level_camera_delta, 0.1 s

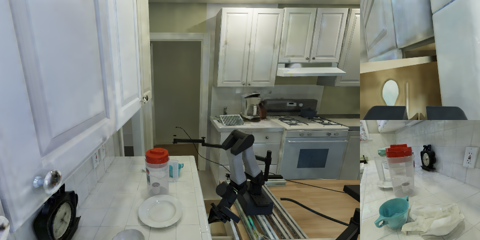R 147 750 785, -60 73 -33, -79 -61 10, 2. Camera 871, 0 26 97, 100 0 0

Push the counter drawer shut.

R525497512509505488498
